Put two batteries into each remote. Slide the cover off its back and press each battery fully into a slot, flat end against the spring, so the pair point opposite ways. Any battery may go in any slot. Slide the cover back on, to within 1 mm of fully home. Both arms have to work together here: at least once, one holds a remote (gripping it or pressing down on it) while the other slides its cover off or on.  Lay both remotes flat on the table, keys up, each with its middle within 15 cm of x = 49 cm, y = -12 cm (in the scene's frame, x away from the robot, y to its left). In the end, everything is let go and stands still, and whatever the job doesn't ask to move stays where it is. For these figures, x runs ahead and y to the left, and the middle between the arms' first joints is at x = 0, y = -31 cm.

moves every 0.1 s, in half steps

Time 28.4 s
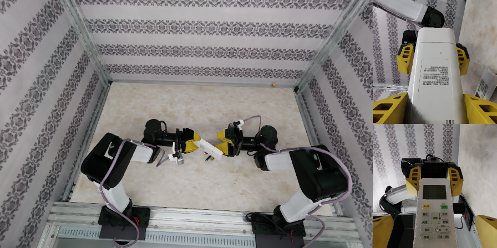C558 R527675340400501507500600496083 L513677338600503491496599490053

R487486515512500493500 L482564503449488525490
R474484528521504485495 L478566503448488527490
R464482534529508478495 L478564501446488529490
R456486529536508470493 L476558496448488529490
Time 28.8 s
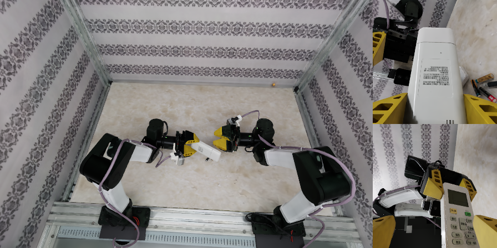C558 R524674344401506508507600505078 L511687339599515495485593465053

R453500521538508462500 L477548491450490529490
R458518507535506456495 L475538488450490529490
R464528494535504452500 L473536482450492529490
R469532478537500452500 L468534474448492529490
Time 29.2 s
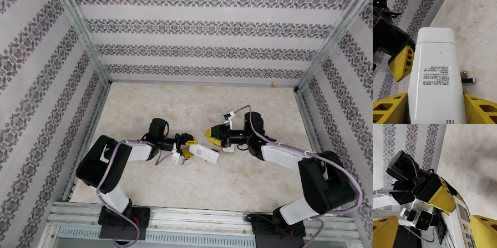C558 R518677346403521512523595519073 L509693339596526496475581447053

R472530470539496451500 L466534466448494527490
R476526461539492451500 L463534458446494527490
R477520459541490451500 L463530452448494527490
R481516455543486453500 L461528446448496527490
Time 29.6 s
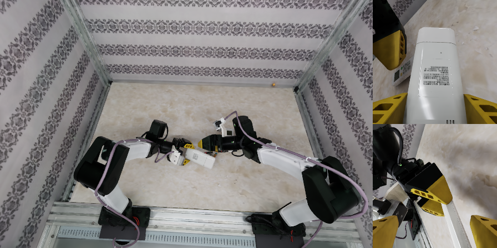C558 R513685339411545513546581536073 L505700334591541491466560427053

R485512453543484455500 L460526442448496527490
R487510451541482455500 L458524439446498527490
R489508451541480457500 L456520433445498525490
R491506448541478457500 L455516429444498526490
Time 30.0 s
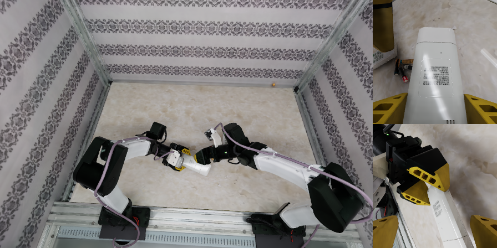C558 R510691329422562511557562554073 L500705328584552483460537416053

R495504448542478459500 L455516423442498526490
R497504448540476459500 L459514424445500523490
R499504450540474461500 L459516426447500521490
R503506450540474461500 L466520436453498517490
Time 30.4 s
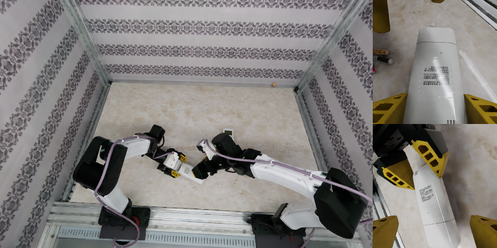C558 R509696319435575511558540571073 L495708320577558473457516411053

R505506452540474461500 L472524444459498513490
R507506451538472464500 L481528457466498508490
R509510453536472464500 L486530463474498504490
R512514461534474468500 L488532467478498501490
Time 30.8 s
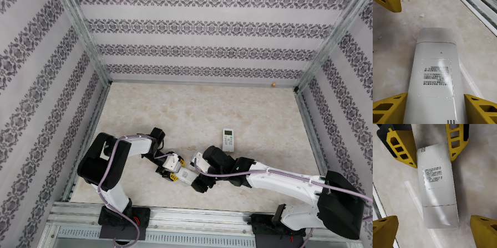C558 R508701310447584513550518585073 L493712318573560468456506410053

R512516469530478472500 L490528471482498497490
R513510481523486481500 L492522472484498497490
R515518489515492485500 L492520474486498495490
R515524491511496487500 L494516476486498495490
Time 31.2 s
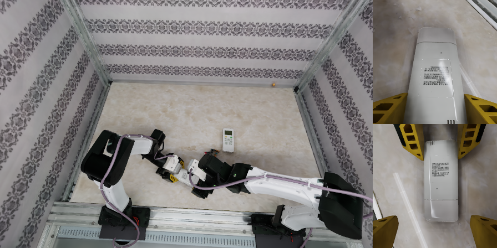C558 R509703307453587517544506590073 L492715317573560467456504410053

R513528489507496490500 L492518474486498495490
R505520490506496494500 L492516474486498497490
R502516494506498496500 L490518475488498497490
R496514498506498500500 L490518475488498499490
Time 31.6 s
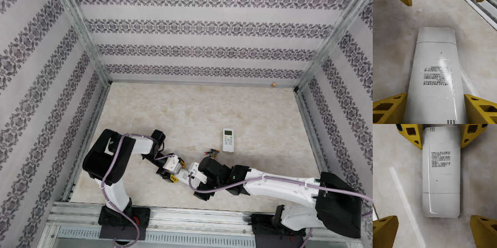C558 R511707306457589517543504590073 L493716317574558467456504410053

R494516498506498502500 L488522475488498499490
R494514500506498502500 L488522475488498501490
R492510501506498502500 L488522475488498501490
R490506501506498504500 L486522475488498503490
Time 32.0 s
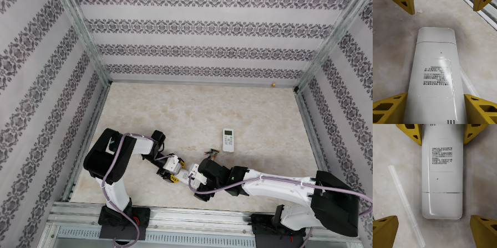C558 R511709305458589517543503590073 L493716317575557467456504410053

R492504501506500504500 L486522475488498503490
R492502501506500504500 L486522475488498503490
R492500501506500504500 L484520475488498505490
R492498501506500504500 L484520475488498505490
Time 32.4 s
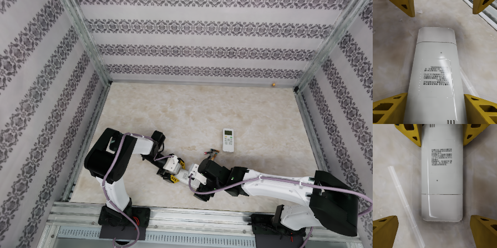C558 R511710306457589517543503590073 L493717317576556467457505410053

R494498498 L485520477490498507490
R494498498 L487518479490500507490
R494498500 L491512487494500506490
R496496502 L491512489496500506490
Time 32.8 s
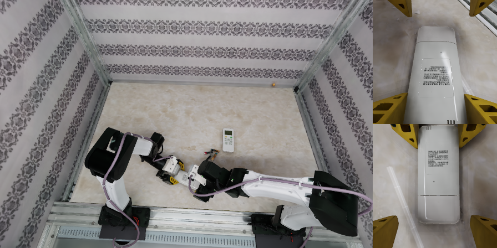C558 R511710305457588519542501591073 L493717315577554466458502409053

R496496502 L491510489496500506490
L491510491496500506490
L492510493499502508490
L492510493499502508490
L492510495499502508490
L494510494499502508490
L494510494498500506490
L494510494498500506490
L492510495498500506490
L494510494498502506490
L494510494499502508490
L494510494498502506490
R498502502 L496510498499500508490
R498508504 L498510500499500508490
R496516506 L498510500498500506490
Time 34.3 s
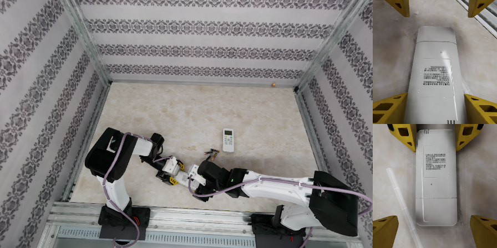C558 R510710306456588520542501591073 L493717315577554465458501409053

R494524506 L498510502499500508490
R496528506 L498510502499500508490
R500530506 L498508502499500508490
R500528506 L498508502499500508490
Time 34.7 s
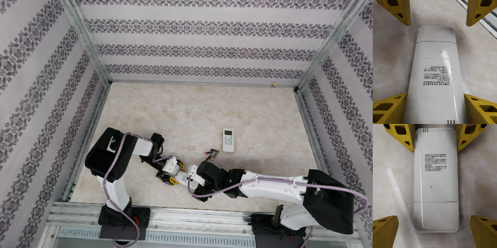C558 R509712306456588520542501591073 L493717315577553465458501409053

R500528506 L498508502499500508490
R500524504 L498508502499500508490
R500522504 L498508502501500508490
R500520504 L498508502500500506490
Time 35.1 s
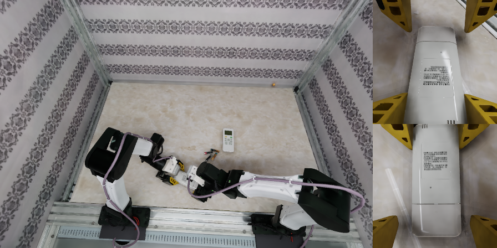C558 R509714306456587520542501591073 L493717315577553465458501409053

R502518504 L498508502501500508490
R504516502 L498508502501500508490
R504514502 L498508502501500508490
R504512504 L498508502500500506490
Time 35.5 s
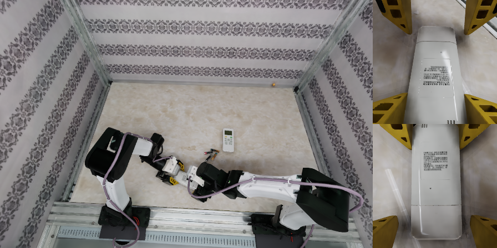C558 R509715306455587520542501591073 L493717315577553465458501409053

R504514504 L498508502500500506490
R504512502 L498508502501500508490
R502510500 L498508502501500508490
R502506500 L498508502501500508490
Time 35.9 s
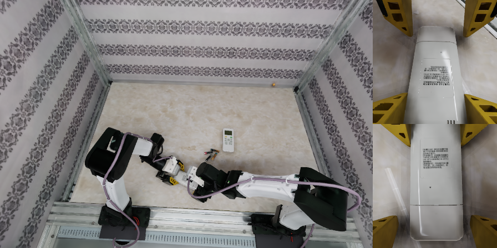C558 R509716306456588520542501591073 L493717315577553465458501409053

L498508502500500506490
L498508502500500506490
L498508502501500508490
L498508502501500508490
L498508502501500508490
L498508502500500506490
L498508502500500506490
R500500500500500500465 L498508502501500508490
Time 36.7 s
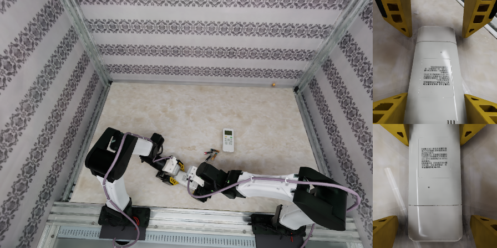C558 R509716307456588520542501591064 L493717315577553465458501409053

R502500500500500500465 L498508502501500508490
R500500500500500500482 L498508502501500508490
R500500500500500500486 L498508504500500506490
R500500500500500500486 L498508504500500506490
R500500500500500500486 L498508502500500506490
R504500498 L498508504500500506490
R506500498 L498508504500500506490
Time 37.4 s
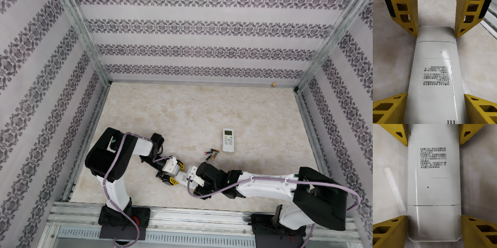C558 R509716307456588520542501591052 L493717315577553465458501409053

R514500493 L498508502500500506490
R519500491 L498508504500500506490
R527498486 L498508504500500506490
R535498482 L498508502500500506490
